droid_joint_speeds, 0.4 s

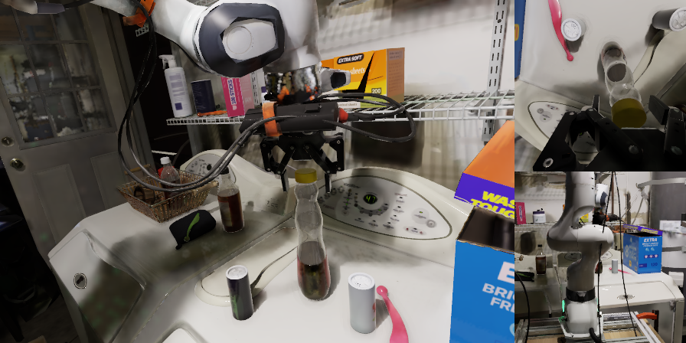R joints -14 5 -2 -118 9 129 -51, 578 -140 213, 15 9 -98, -50 86 1, 75. Camera 202 -486 412, 58 76 -29, 76 -64 -13

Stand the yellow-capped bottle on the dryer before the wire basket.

[0.00, -0.01, 0.00, -0.01, 0.00, 0.00, 0.00, 0.61]
